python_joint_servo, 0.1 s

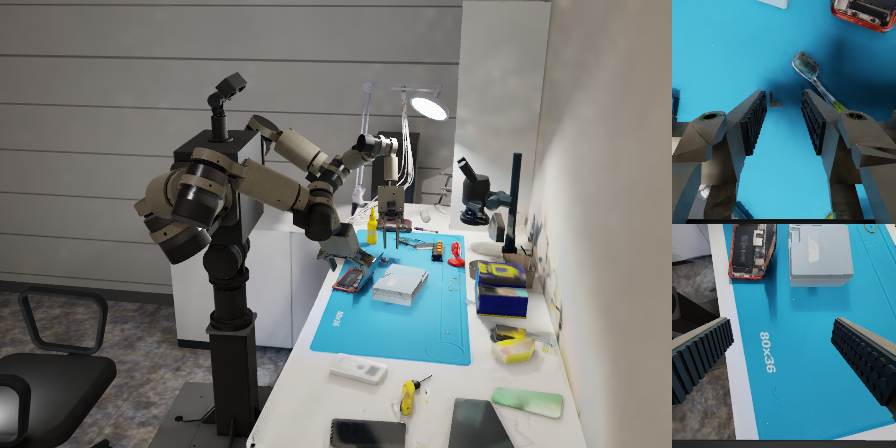R joints 29 43 126 90 -29 41 -71, 401 -303 135, 17 54 -82, 96 -29 1, 75. L joints -148 -100 135 -70 -51 93 29, 496 104 49, 4 -45 -89, -100 -6 -1, 30. Camera 518 -1775 800, -10 93 -34, 99 10 0
right.servo_j([0.501, 0.751, 2.204, 1.562, -0.513, 0.713, -1.235])
right.gripper.move(0.075)
left.servo_j([-2.587, -1.754, 2.358, -1.230, -0.884, 1.630, 0.508])
left.gripper.move(0.030)

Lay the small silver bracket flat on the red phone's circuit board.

right.gripper.move(0.076)
left.servo_j([-2.596, -1.737, 2.339, -1.206, -0.889, 1.627, 0.517])
left.gripper.move(0.031)
